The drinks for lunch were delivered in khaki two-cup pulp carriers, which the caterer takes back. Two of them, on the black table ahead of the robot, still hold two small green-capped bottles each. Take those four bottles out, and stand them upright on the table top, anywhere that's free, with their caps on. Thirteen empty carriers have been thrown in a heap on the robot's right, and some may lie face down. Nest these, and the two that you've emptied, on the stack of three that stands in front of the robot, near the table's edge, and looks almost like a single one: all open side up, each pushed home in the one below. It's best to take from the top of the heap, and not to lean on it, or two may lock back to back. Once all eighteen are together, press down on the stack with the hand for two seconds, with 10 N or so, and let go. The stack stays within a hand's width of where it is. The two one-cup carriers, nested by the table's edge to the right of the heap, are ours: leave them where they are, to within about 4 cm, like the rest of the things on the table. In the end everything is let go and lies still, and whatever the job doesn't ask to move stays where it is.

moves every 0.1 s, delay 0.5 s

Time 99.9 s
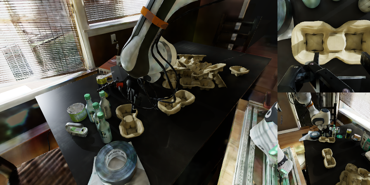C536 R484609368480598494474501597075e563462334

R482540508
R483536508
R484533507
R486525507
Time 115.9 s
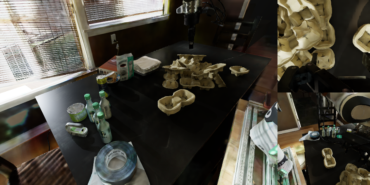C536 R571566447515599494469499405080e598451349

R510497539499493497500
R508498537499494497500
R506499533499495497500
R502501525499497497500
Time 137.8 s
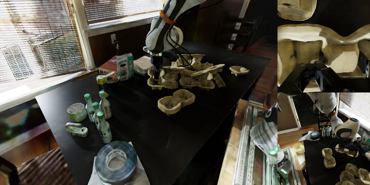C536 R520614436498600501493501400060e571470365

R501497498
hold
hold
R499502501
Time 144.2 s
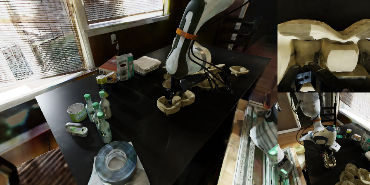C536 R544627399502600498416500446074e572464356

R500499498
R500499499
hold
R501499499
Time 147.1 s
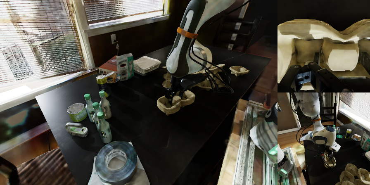C536 R544625400500600499416500445074e574462354

R537451537496508492500
R535465539497508491500
R534477539497507491500
R526487531498505491500
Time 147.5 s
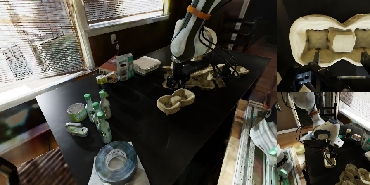C536 R548606405503600496414501449074e586453346

R527492533498505491500
R530495537498504490500
R535497543497505489500
R530499538498503489500
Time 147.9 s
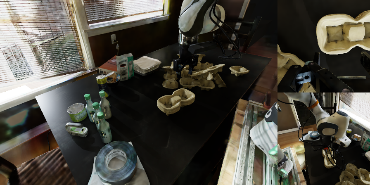C536 R558593414506599491410501456074e597449343

R531501541498503489500
R533502542497503489500
R536503546497503489500
R531503539497502490500
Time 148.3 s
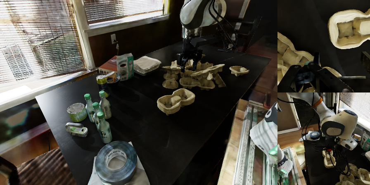C536 R564589421508599489408503461074e597450345

R531503540497502490500
R531503541497503490500
R534503545497504490500
R528503538497503491500
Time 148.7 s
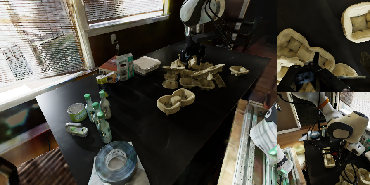C536 R572589431512598487406507466074e594452349

R529504539497503491500
R529504540496504491500
R531503544496504491500
R526503538497503492500
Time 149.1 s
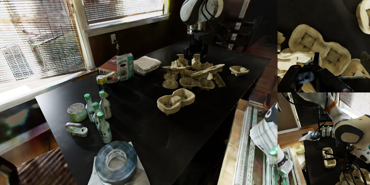C536 R579589439516598485406511469074e591455354

R525504538497503492500
R523504535497503492500
R522504534497503493500
R520503531497502493500
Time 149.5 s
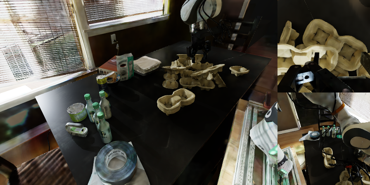C536 R588589449521596482405516473074e588459361

R518503528497502494500
R513503521497501494500
R511503519497501495500
R509503517498501495500
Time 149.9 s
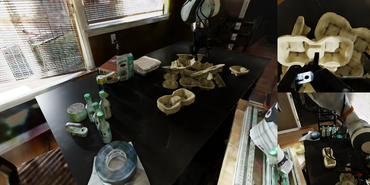C536 R594589456524595481405519476074e586463366

R509502516498501495500
R510502516498501495500
R510502515498501495500
R510502516498501496500
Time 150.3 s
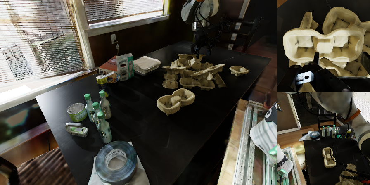C536 R599589462526594479405521478074e585467371

R508502514497501496500
R507502511497500496500
R505502509498500496500
R503502508498500496500
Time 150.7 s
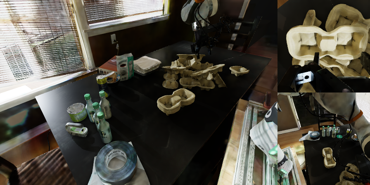C536 R601589465527594479405523479074e585469373

R503502507498500497500
R503502507498500497500
R502502508499500497500
R502502506
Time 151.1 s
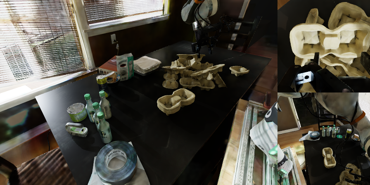C536 R602589466527594478405523479074e585470374

R501501504
hold
R499498500
R499497499
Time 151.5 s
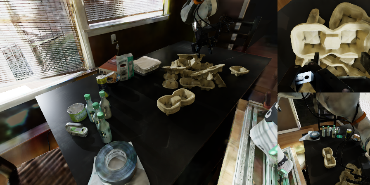C536 R603589467529593477405524479074e584471375

R499498498
R499499498
R499499497
R499499497
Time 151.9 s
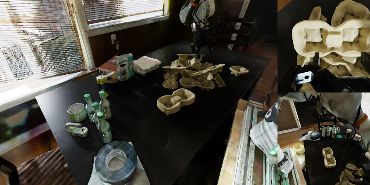C536 R603590468531592477406526479074e583473377

R500499497
R500499497
R500499497
R500499497
R500499497
R500499497
R499499498
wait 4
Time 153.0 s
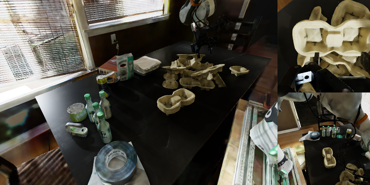C536 R603590468531592477406526479074e583473377

hold
hold
R504511499
R507521496
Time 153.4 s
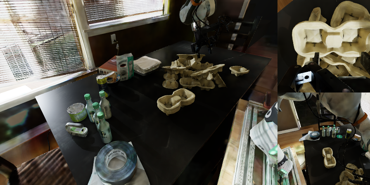C536 R603590468530592477406526479074e583473376

R511534494502499501500
R513545494502499501500
R513546495502499502500
R514549496
R515550498
R511538501
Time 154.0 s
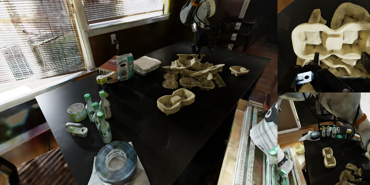C536 R604592466530592476406526479074e583473376

R509534502
R507530503
R507529504
R508530503
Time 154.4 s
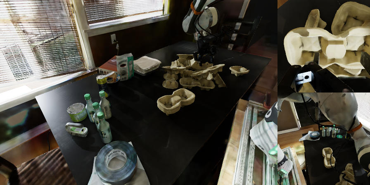C536 R608605462529593477405525480074e583475378

R506524504
R505518506
R502513507
R501509508
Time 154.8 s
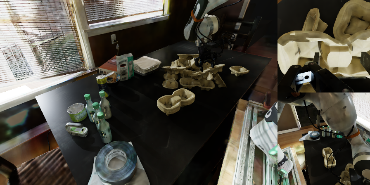C536 R610612460529593477405525480074e582478381

R501508508502499501460
R501509508502499501460
R501508506501499501460
R502507504500499500460
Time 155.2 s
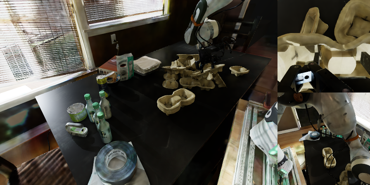C536 R612616459530593477405525480074e582480382

R501506503500499500460
R501506503500499500460
R501496503500499500460
R501486502
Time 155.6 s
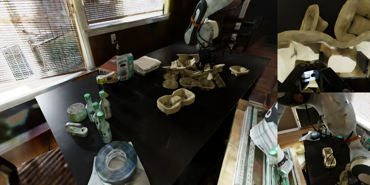C536 R612617461529593478405525479058e582480382

R501472502
R500458501
R500445499
R500437495
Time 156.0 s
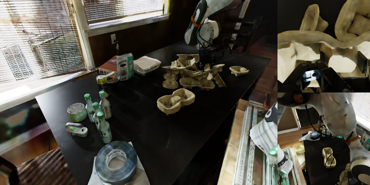C536 R612617461529593479405525479057e583480382

R501428492
R501424490
R502426489498500498490
R502431488498500497490
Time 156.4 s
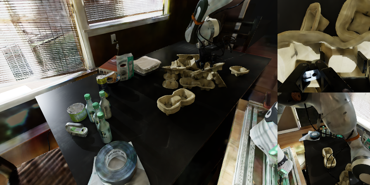C536 R612613462528594480405524479057e583478381

R503450488498500497490
R503469489498500496490
R504483490498501496490
R505491490498501495490
